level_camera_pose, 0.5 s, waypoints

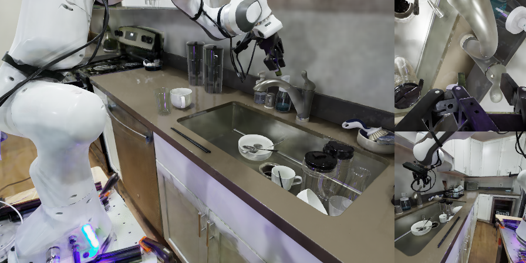R 319 229 921, 52 84 15, 44 -42 79, 49. Camera 467, -1 48 88, 100 1 0
R580557480552584515544458579049

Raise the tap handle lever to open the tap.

R590550476564568536558426535048
